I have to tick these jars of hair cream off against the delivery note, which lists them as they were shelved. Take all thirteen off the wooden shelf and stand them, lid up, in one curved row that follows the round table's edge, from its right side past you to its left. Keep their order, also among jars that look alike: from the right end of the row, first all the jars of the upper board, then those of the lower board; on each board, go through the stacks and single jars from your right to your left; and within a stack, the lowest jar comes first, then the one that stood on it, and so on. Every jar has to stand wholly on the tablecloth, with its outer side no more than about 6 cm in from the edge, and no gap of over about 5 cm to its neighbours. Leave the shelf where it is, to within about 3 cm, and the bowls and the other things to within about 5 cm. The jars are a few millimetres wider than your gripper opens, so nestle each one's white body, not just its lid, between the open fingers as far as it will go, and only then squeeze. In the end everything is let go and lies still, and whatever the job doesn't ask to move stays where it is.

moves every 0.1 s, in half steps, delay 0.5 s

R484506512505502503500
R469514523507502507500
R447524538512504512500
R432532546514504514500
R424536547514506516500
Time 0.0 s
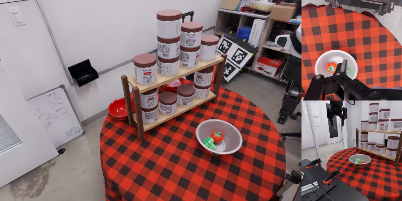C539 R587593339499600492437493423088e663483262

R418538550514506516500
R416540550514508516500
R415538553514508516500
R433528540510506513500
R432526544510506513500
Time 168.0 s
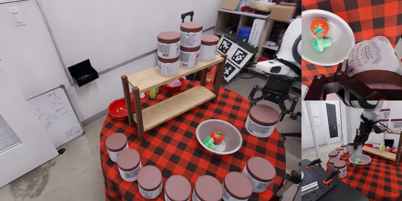C539 R605629371482595473576496435086e670491315

R514544496498478512490
R506556497497480510490
R503568495497480508490
R490580501499484510490
R477588507501488510490
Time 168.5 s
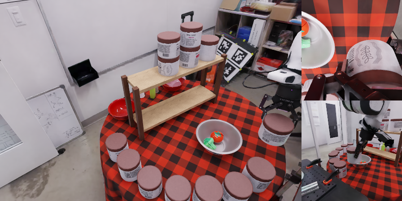C539 R617637367484593468585496448086e675495318

R467586513503492510490
R462584514503496510490
R460576516503500508490
R460566518503502506490
R462556519503504506490
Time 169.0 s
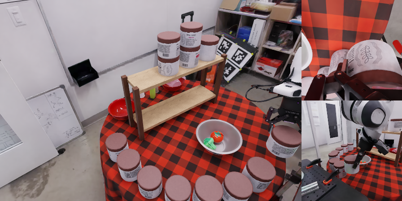C539 R623651362487592463591496458086e680502325

R463546521503504506490
R467540521505504503490e491536538
R469534521505504503490e488530532
R468526519505504503490
R468522519
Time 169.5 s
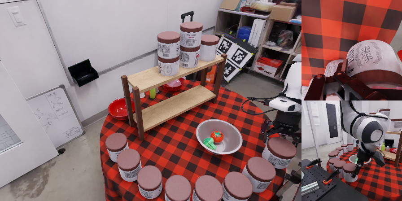C539 R622663361486592462592497461086e681510333

R470522518
R470522516
R472522516
R470518516
R470512516
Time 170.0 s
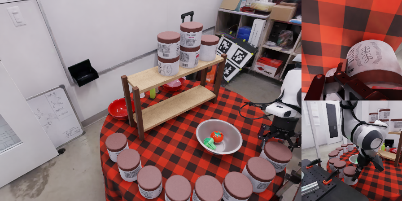C539 R621668361486592462592498460086e681515338

R470508516
R472506516
R472504516
R472504516
R476504514
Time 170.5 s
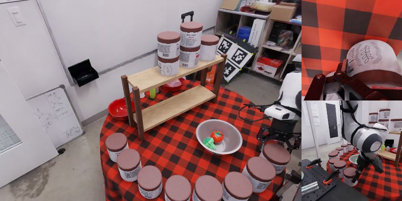C539 R621671361485592462592498460086e680517339

R483502508
R491502505
hold
hold
hold
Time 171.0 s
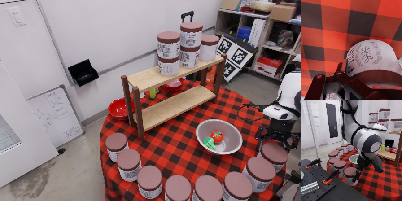C539 R618672362484592464591499459086e680518340

hold
hold
hold
hold
hold
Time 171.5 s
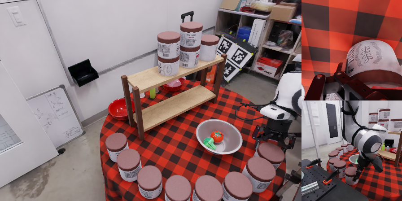C539 R617672363484592465591500458086e680519341

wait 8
R500498498500498500514
hold
hold
hold
R504500499
R506500499
R510488513
R516476524
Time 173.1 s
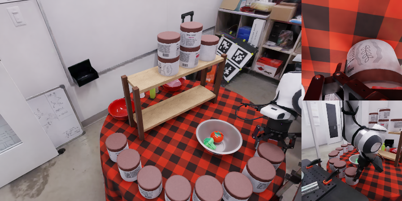C539 R617672363484592465591501459088e680518340

R521442537500504498500
R527414547498508498500
R525380551498514500500
R525358549498518500500
R504362544502526498500
R482376533505532495500
R455406523507538491500e430416447
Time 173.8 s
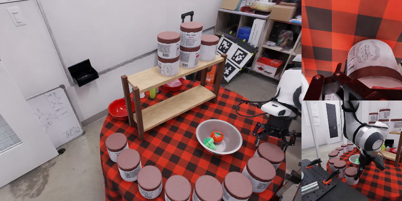C539 R618666367483592465590500457088e681515337

R434428516507542489500e418428463
R439454515507536489500
R434460519510540486500
R429462526510544486500
R439466527510538488500
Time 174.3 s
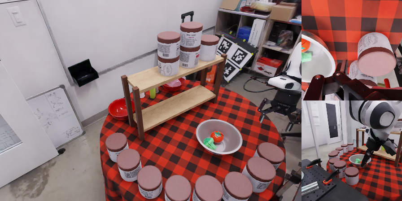C539 R617643377478593471582502443088e680502325

R434462530510540488500
R428458532510544486500
R436464531510538488500
R430460532510540488500
R424454535510544486500
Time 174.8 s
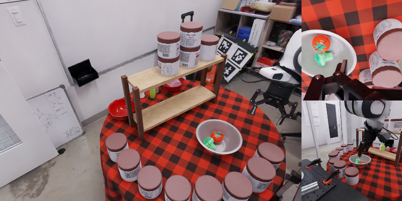C539 R604635379479596480566499425088e668494321

R434458536508540489500
R429452540508542489500
R424448545508546489500
R433454542509540493500
R425444543507544491500
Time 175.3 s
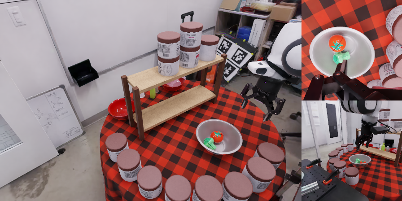C539 R593630381483598488548498412088e657489319

R419438542505550491500
R411426543503556492500
R405418542501558492500
R407412542501560494500
R409408541499560496500
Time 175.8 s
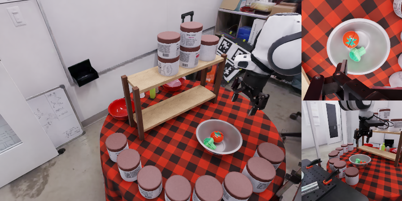C539 R582625385487599496529500404088e648487316

R413406539500560498500
R416404536498562500500
R418400534499562504500
R419398530499562506500
R423394527499560508500
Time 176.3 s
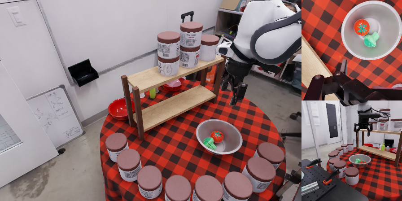C539 R567613390492600501496501400088e641486315

R425392525499560510500
R426390523499560510500
R428390520499560510500
R428390520499560510500
R428390520502560512500
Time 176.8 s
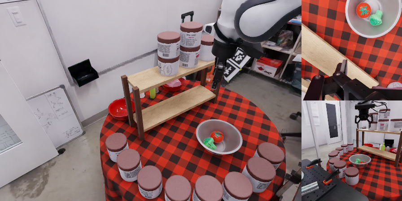C539 R554597395493600506461503408088e636485313

R427394525504558512500e472504500
R430398530506558511500
R435422538512548512500
R443446540514536512500
R455470541514528512500
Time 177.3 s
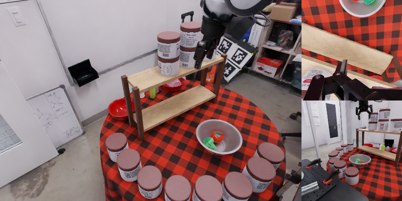C539 R542579399490599512431502427088e633485311

R459484540512520512500
R463496540512514512500
R465502535510508511500
R468508533508504511500
R470512529508504511500
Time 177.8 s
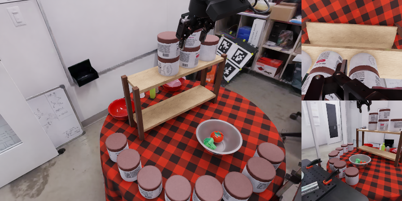C539 R533565404489597524414503448088e630485310

R471514526508504511500
R473514524507502509500
R477514520505502507500
R478510515503502506500
R481508511501502506500
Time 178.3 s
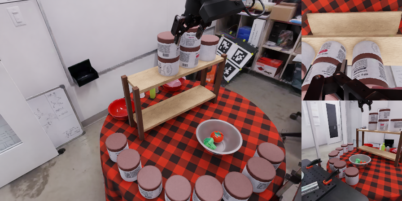C539 R530565409486594531412502453088e629486311

R481506509
R483504508
R483504506
R485506506
R489504506
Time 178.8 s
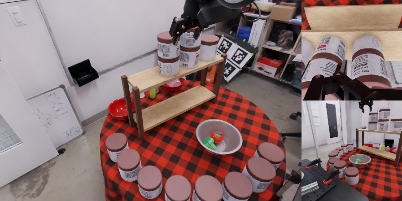C539 R529566411484593534412502453088e629486312

R493500505
R495496505
R497494505
R498494502
hold
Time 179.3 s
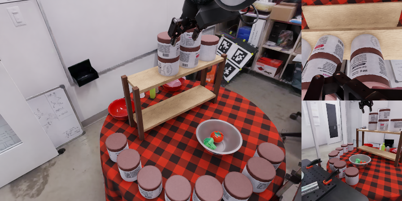C539 R527567411482592534412500453088e629487313

hold
hold
hold
hold
hold
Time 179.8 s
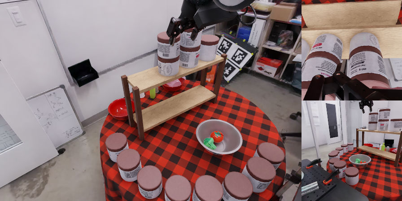C539 R526566412481592535411500454088e628487314

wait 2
R497512508
R492522517
R482538533
R476548542
R475544540
R472538542
R471526540
R473516538
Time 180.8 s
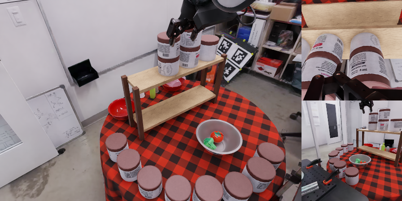C539 R526568414483592535412501453088e628488316

R476512532
R480506527
R483502525
R485498522
R485496522
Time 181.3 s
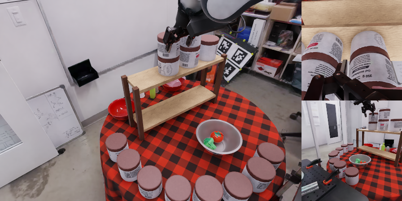C539 R523576420483592534412501453088e626493324

R487496522
R488498518
R492498513
R493498509
R495496505
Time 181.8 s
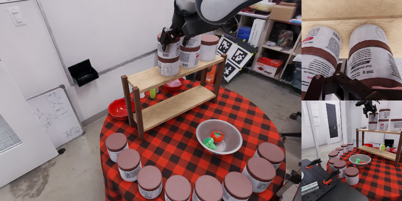C539 R521577424482592534412500453088e624497328

R497496505
R498496502
hold
hold
hold
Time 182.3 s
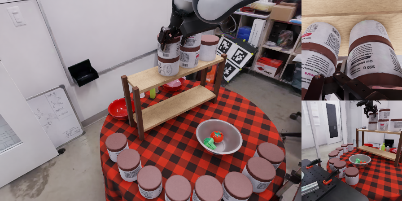C539 R520577426482592534411500454088e623498330

hold
R500500500500500500460
R500500502500500500460
R500500502500500500460
R500500502500500500460
R502482500500500500460
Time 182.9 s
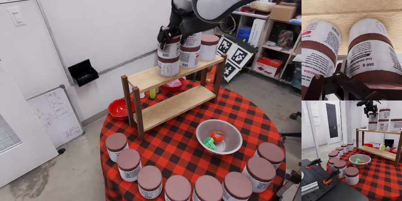C539 R519577426482592534411500454088e623498330

R502464498
R511458480500492498490
R517452461500486500490
R529456435498474500490
R546460413496468499490
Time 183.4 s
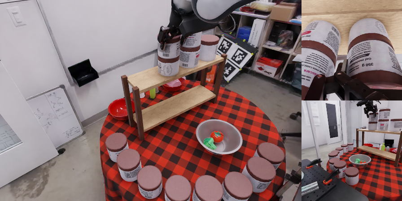C539 R519577426482592534411500454086e623498330

R561468400498466498490
R568476395500464498490
R572482393502464498490
R574488395501464496490
R563490418506472497490
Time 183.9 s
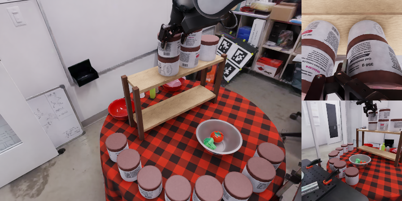C539 R520574422481593530415500447086e625495327

R571502433508476497490
R579516442508476499490
R589528445508474499490
R577522461510482499490
R581530474512486498490
